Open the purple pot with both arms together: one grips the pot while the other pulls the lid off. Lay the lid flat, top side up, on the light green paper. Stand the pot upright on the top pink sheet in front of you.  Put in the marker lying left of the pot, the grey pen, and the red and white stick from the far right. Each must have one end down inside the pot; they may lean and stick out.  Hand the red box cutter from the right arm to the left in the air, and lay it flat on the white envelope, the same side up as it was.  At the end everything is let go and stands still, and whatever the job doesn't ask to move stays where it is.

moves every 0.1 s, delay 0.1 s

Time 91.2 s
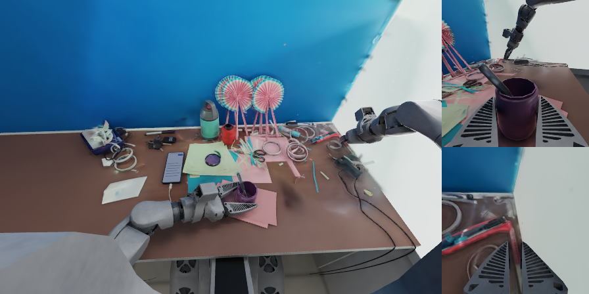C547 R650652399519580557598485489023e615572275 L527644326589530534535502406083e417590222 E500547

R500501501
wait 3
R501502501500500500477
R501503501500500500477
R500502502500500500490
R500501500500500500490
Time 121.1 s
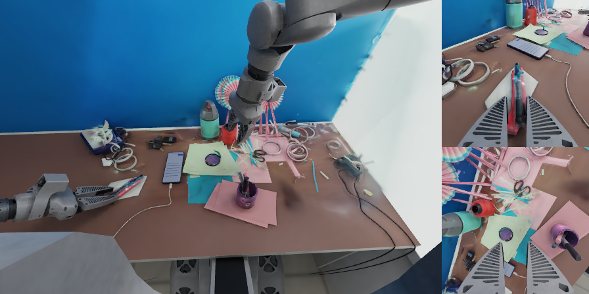C548 R510602361486597520542524412049e596503318 L397647334554567551568501427037e379542224 E500548

L498501501
hold
hold
hold
L499501500500500500524
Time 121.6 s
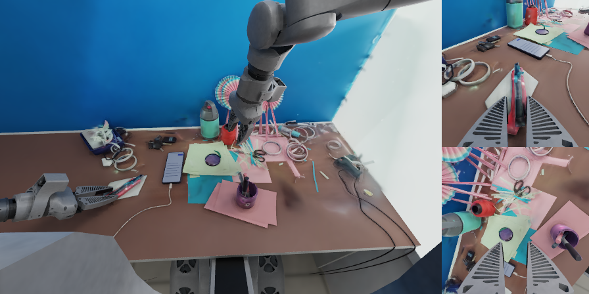C548 R510602361486597520541524412049e596503318 L397647334553568551568502427037e379542224 E500548

L499501500500500500524
L500500499500500500522
L501498501501500499505
L501498501
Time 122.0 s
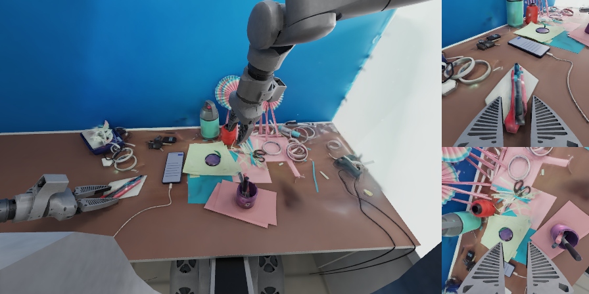C548 R510602361486597520541524412049e596503318 L396648334553568551568502427058e379542224 E500548

hold
hold
L497490496
L493481492
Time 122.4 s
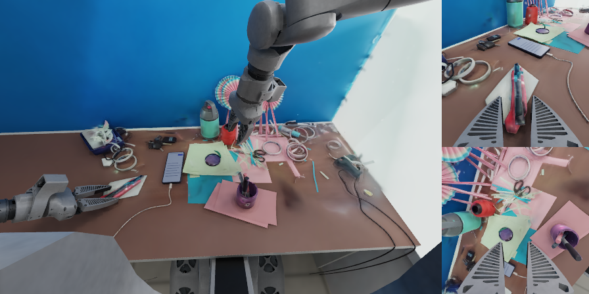C548 R510602361486597520541524412049e596503318 L395647334553567551568502427058e379542223 E500548

L490472486
L487467480
L488470480
L490475481
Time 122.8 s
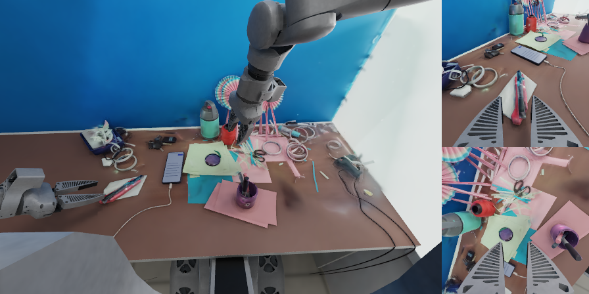C548 R510602361486597520541524412049e596503318 L390634330553567552568503427058e380536217 E500548

L493481486
L495487489
L498493493e499489498
L500498497e498491501
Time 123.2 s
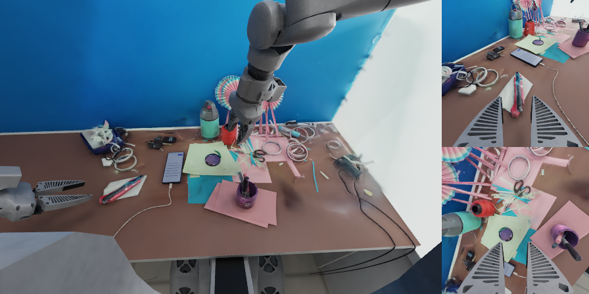C548 R510602361486597520541524412049e596503318 L387626325553567552568502427058e380532213 E500548

hold
hold
hold
hold
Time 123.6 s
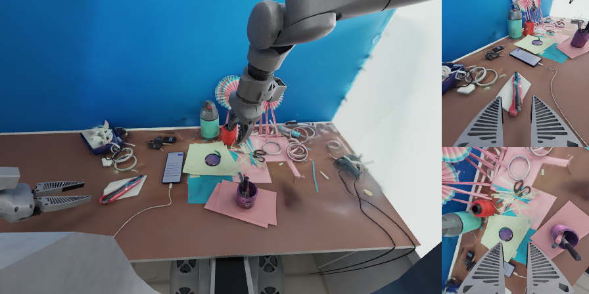C548 R510602361486597520541524412049e596503318 L387626324553567551568502427058e380530213 E500548

hold
hold
hold
hold
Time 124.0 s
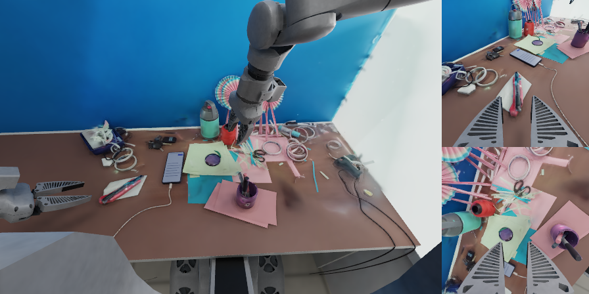C548 R510602361486597520541524412049e596503318 L387626324553567551568502427058e380530213 E500548

hold
hold
hold
hold
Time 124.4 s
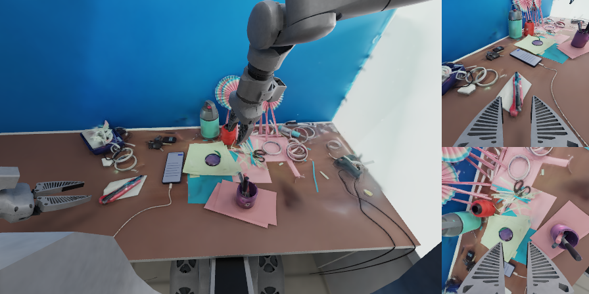C548 R510602361486597520541524412049e596503318 L387626324553567551568502427058e380530213 E500548

hold
hold
hold
hold
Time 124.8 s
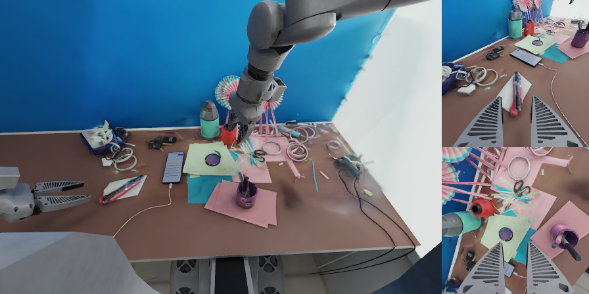C548 R510602361486597520541524412049e596503318 L387626325553567551568502427058e380530213 E500548

done
